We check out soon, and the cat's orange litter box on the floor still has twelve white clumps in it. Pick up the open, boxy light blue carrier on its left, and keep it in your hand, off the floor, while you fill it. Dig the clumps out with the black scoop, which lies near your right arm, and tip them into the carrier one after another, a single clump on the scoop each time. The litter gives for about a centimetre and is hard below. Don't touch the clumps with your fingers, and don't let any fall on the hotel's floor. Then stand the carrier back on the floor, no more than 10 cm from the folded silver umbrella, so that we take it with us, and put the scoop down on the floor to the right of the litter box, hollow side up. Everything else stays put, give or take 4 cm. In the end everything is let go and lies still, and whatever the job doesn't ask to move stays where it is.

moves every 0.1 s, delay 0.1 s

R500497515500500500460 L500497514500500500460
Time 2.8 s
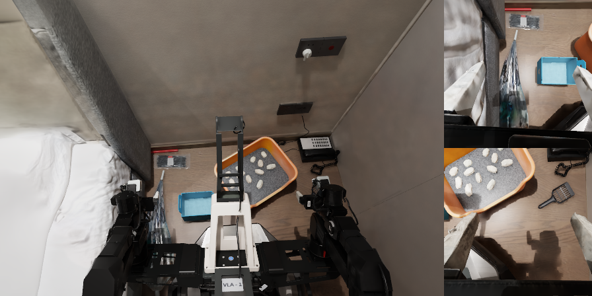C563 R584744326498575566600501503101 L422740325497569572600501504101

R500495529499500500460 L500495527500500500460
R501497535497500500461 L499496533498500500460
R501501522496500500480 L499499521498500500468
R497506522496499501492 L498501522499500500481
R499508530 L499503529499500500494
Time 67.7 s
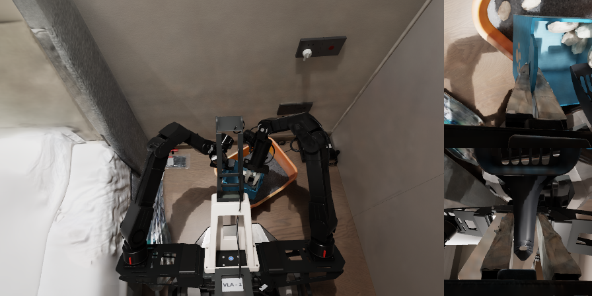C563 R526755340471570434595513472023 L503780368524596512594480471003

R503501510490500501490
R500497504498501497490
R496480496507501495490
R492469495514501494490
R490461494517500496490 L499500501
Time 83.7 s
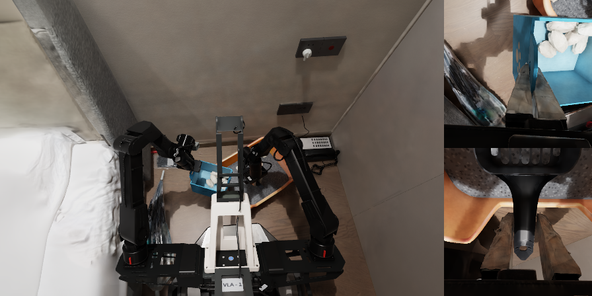C563 R542815359514597478584500554023 L466780366524596512594480472003

hold
R500509502
R499517504
R499523503
R498524502
R494516508
R490509515
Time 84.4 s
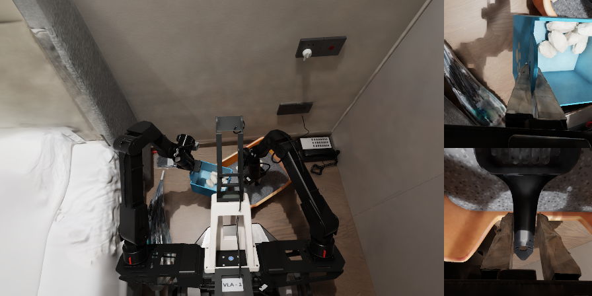C563 R541823362514597479584499554023 L466780366524596512594480472003

R488505519501500500490
R487504520502500501490
R488505517502499501490
R487505518502500502490
R493499505507501504490
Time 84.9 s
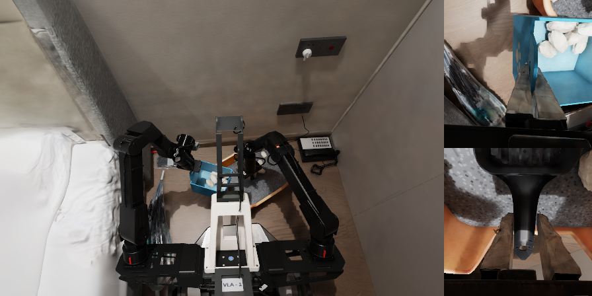C563 R535825372513597482584499554023 L466780366524596512594480472003

R500494491512501507490
R503475475509505506490
R501459474507511504490
R496447473505514503490
R494442472504516502490
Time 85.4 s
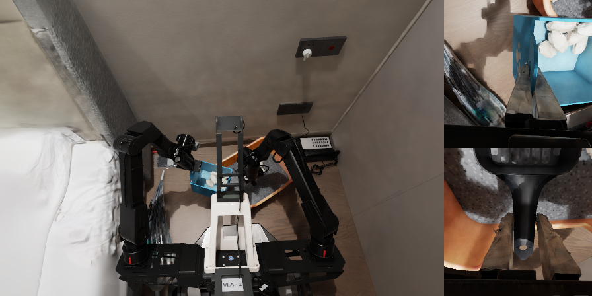C563 R536815361505600493591498541023 L466780366524596512594480472003

R493441471503516502490
R492441472503515502490
R492441473503516502490
R491441473502516502490
R492442474502515502490
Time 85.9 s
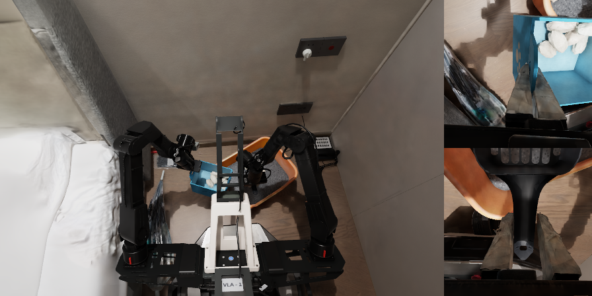C563 R534789346504600495600497509023 L466780366524596512594480472003

R491443475502515502490
R492443476502515503490
R492443476502514503490
R492443478502515502490
R491444479502514503490
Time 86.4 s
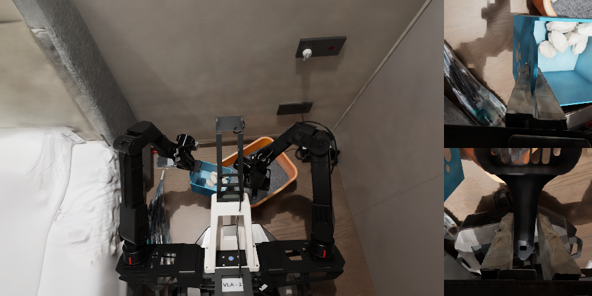C563 R532763334503600497597496477023 L466780366524596512594480472003

R493465488502506503490
R496486496
R499497500
hold
hold
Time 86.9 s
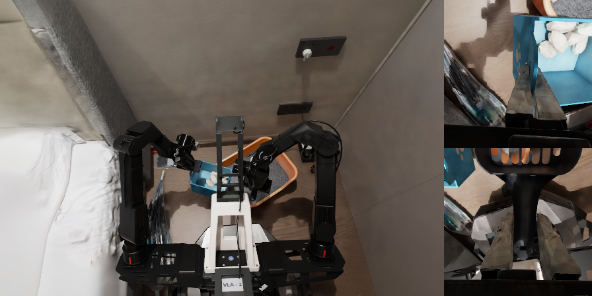C563 R530754331500600498596499471023 L466780366524596512594480472003

hold
R496496502497500502490 L515500500
R492493503495500503490 L529500500
R489492505495501504490 L540500501
R490492505495500503490 L541500501
R491492505494500503490 L540501501
R491492505494501503490 L540500501
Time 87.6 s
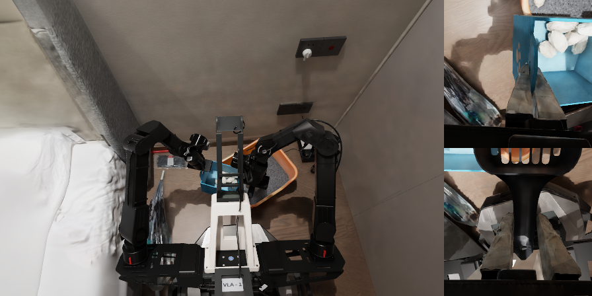C563 R526749332494599489596503472023 L481780367524596512594480472003

R491493505494501503490 L540500501
R491493505494500503490 L540499502
R492496505494500504490 L537499502
R493498504493500504490 L533499502
R498504503489500505490 L525499501
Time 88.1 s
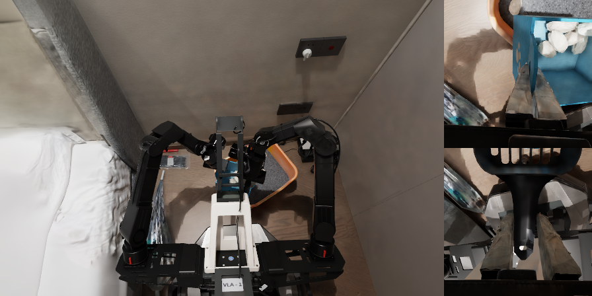C563 R522746334488597478596506472023 L498780367524596511594480471003

R501509503487500506490 L520499501
R506517505485501507490 L513499501
R508521505484501508490 L509499501
R511520508483501506490 L504499501
R511516510482501505490 L503499501
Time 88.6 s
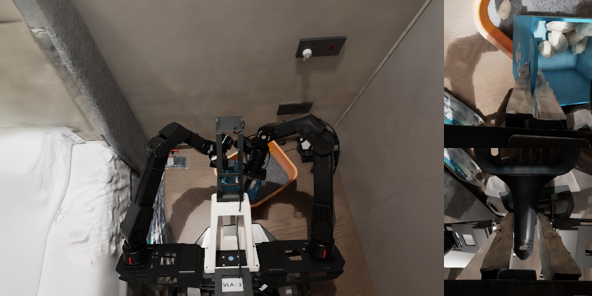C563 R523752335476584452596512474023 L503781367524596511594480471003

R509510513482500504490 L503499501
R508506515482500504490 L503499501
R506504515483500504490 L503499501
R505505515484500503490 L502499501
R502498508493500499490
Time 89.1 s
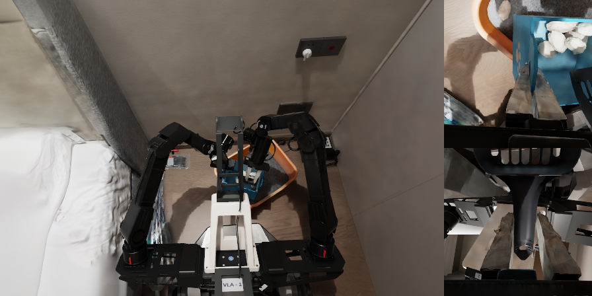C563 R526753341470563429595514473023 L503781368524596512594480471003

R499491502503501495490 L501499500
R495476496511501494490 L501499500
R492467495517501494490
R490465495518501496490 L498499501
R491467495517500497490 L495499501
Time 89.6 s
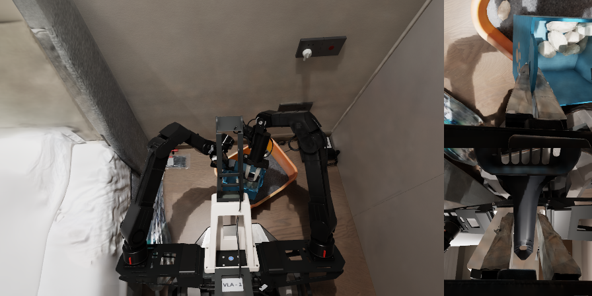C563 R525745340479579442596504471023 L504780367524596512594480471003

R494476496513500497490 L488500500
R495483495510500497490 L482500500
R498493495507500498490 L474501500
R500499493504499499490 L470500500
R502503495503500498490 L464500500
